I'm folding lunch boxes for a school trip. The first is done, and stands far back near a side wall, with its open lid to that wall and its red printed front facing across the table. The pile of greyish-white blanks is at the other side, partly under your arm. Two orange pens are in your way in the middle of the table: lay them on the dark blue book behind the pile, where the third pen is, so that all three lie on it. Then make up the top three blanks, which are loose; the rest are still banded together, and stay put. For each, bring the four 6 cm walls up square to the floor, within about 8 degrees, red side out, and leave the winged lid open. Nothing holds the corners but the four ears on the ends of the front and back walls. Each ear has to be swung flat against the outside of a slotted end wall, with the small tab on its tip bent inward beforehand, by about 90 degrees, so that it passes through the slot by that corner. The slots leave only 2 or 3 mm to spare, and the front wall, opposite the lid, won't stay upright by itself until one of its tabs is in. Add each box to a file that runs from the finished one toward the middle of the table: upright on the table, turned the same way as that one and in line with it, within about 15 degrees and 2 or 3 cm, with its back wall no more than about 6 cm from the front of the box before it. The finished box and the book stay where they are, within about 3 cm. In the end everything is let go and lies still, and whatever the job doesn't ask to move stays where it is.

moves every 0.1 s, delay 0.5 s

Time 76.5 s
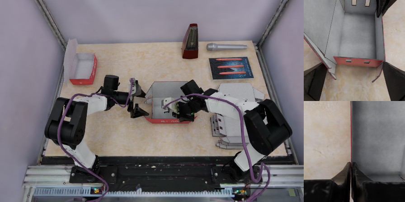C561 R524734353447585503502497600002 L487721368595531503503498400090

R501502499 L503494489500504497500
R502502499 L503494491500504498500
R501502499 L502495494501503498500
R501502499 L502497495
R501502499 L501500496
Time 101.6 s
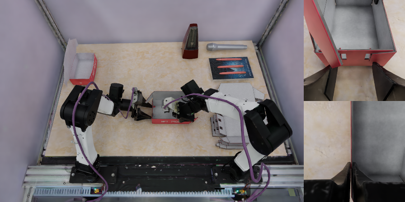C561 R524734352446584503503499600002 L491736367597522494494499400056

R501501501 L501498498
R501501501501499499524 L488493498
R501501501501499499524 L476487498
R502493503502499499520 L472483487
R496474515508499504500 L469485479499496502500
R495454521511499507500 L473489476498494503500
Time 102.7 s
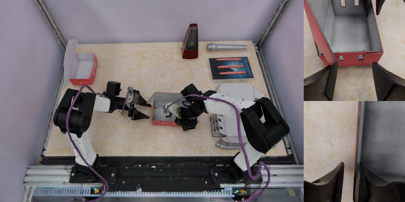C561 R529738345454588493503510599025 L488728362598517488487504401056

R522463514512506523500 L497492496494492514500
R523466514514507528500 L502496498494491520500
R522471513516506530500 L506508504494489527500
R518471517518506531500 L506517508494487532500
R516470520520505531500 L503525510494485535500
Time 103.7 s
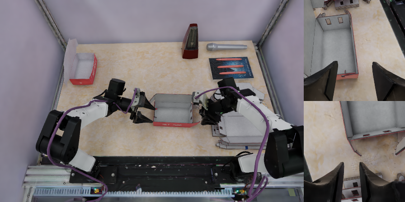C561 R547723347437577508524510596025 L493712351595527484482506402056

R492474518518494507500 L487527517498485525500
R493475518518495506500 L483528517498485523500
R494476518517495505500 L483527517498486522500
R494478517515496504500 L487524517499487522500
R496483514512498503500 L489522518500488522500
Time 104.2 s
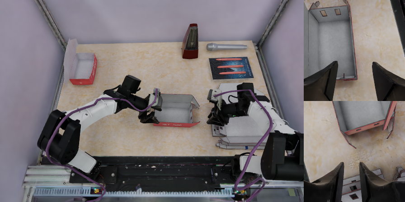C561 R554721348423562519533512594025 L501713350584553487482503402056

R498488511508499502500 L488522517500488522500
R500494507504500501500 L484521517500488519500
R501498503 L480521517500488516500
L478521517500488513500
R501502499 L479519518501488512500
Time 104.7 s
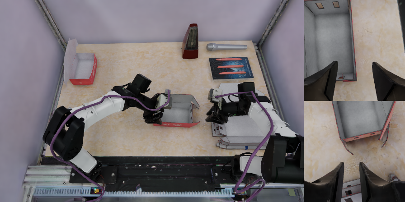C561 R552717350420556522529504596025 L504714350575565488484500401056

R501503499 L481518518501489511500
R501503499 L481517518501489510500
R501503499 L483516516501491509500
R501503499 L486512514502492507500
R501502499 L489507511502494505500
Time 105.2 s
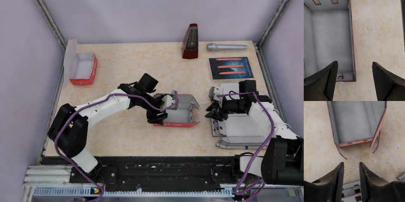C561 R551714353419553524527497596025 L505715349569572489485498401056

R501502499 L493504507502496503500
R501502499 L496503503
R501502499 L498502501
hold
L500501498
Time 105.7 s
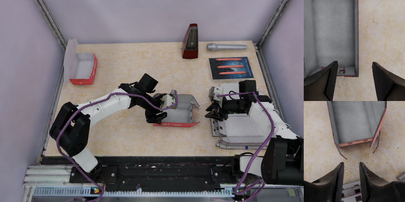C561 R551714353419553524527498596025 L502719352564577493492498400056

L501501498
L501501498
L502499499
L502498499
L502498500
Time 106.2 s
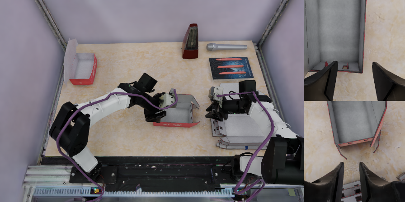C561 R551715353419553524527498596025 L501719354562578496495499400056

L502498500
L501498499
L502500496500502499500
L503501494
L504502491499504499500
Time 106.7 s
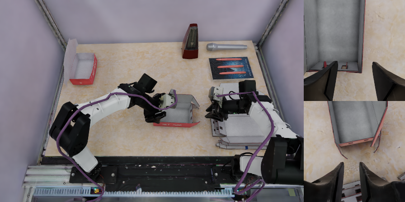C561 R551715353419553524527498596025 L500720353562579496495499400056

L505502490499504499500
L506501490499504499500
L505501491499504499500
L505499492500504499500
L505498494500503499500
L504498494500503499500
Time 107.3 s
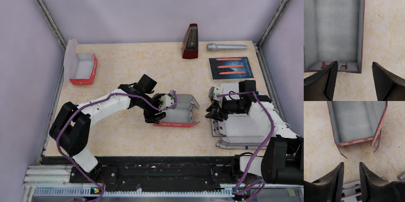C561 R551715353419553524528498596025 L500721353562579496495498400056

L504498494500503499500
L504498495500503498500
L504498495500503499500
L503498497
L502498498
L501498500
hold
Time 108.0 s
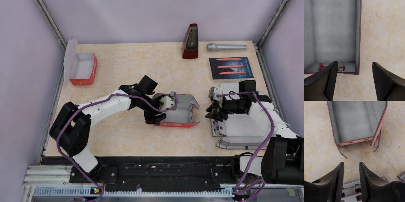C561 R552715353419554524528499596025 L501721352561579495494498400056

hold
hold
hold
hold
hold
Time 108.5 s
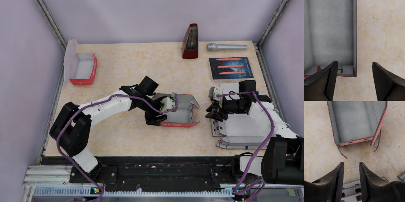C561 R552715353419554524528499596025 L502721351562578493492498400056

hold
L501505500500500500479
L503510500500500500479
L504516500500500499485
L506522500
L504522498
L504523497
L504522498
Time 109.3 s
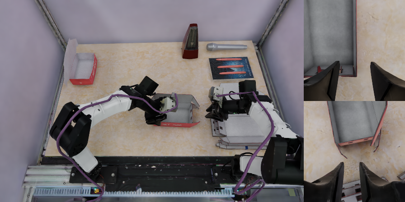C561 R552715353419554524528499596025 L502721351562578493491498400043

L504522498
L503521497
L502520497
L502520497498499502500
L502521497498499502500
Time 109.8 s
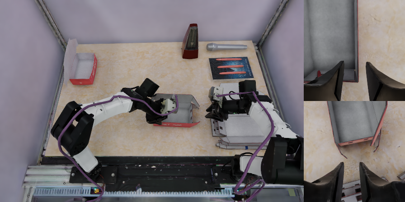C561 R552715353419554524528499596025 L503724351563577494491500400035

L501523497497499502500
L500520497497498502500
L499517497497498502500
L499514497498498502500
L498513497498498502500
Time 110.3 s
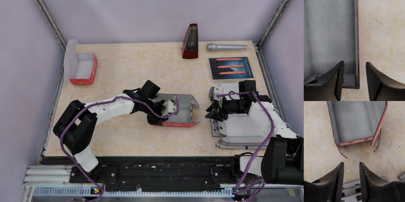C561 R552715353419554524528499596025 L504727351564577494489501401035

L498513497497498502500
L497513497497498502500
L498512497498498502500
L498508498
L499503500
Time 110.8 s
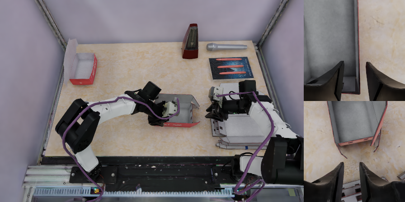C561 R552715353419554524528499596025 L505729351564577493489501401035

L500500502
L500500502
hold
hold
hold
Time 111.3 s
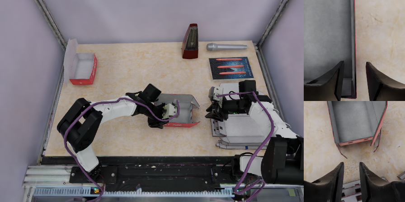C561 R552715353419554524528499596025 L504733350563578492490497401035

L499500500500500501465
L499500500500500501465
L499500500500500500478
L498500498
L498500498
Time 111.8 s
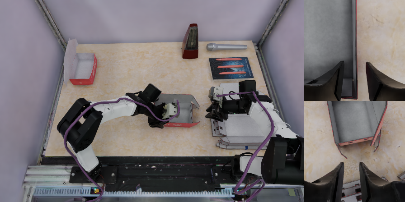C561 R552715353419554524528499596025 L505733350563577493491498400035

L498500498
L499500498
L499500498
L499500498
L499500498
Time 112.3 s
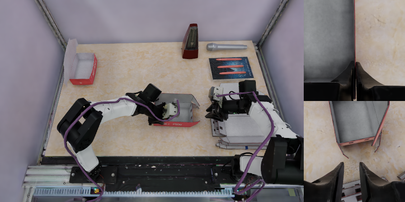C561 R552715353419554524528499596025 L505733351563577494491499400002

L499500498
L499500498
L499500498
L499500498
hold
R490506508501498506540 L487499502499498500499
R480512516503496512540 L474497505499497500499
R470517523504494518540 L463496506499496500499
R464514528507493522526 L456496508499495500499
R461507531510492524522 L456497510500496500499
R461503533512492524510 L459499509
R470495526512493519500 L471499507
R474494521511493515500 L474500506
R477492517511493512500 L476501504502502499499
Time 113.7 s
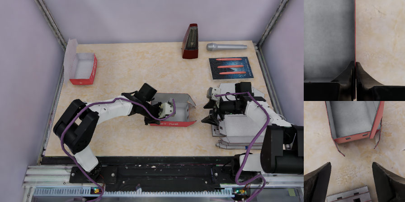C561 R548722355415548522527504596073 L499732351563578495494498400002

R477496514509492511500 L475502504
R482498508506493508500 L479501504
R485498506506494506500 L487500502
R487496505506494505500 L493500501
R486498503505494504500 L495500500
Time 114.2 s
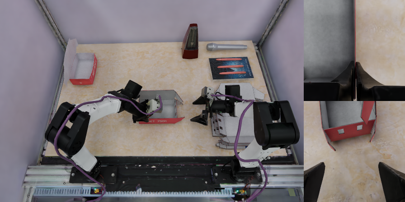C561 R538729364407530520522504598088 L486732354563578496498497400002

R487500502504494504500 L496499501
R488498503504495503500 L496499501
R488497505504495503500 L496499501
R488497505504495503500 L496500501
R489496505504495503500 L497500501
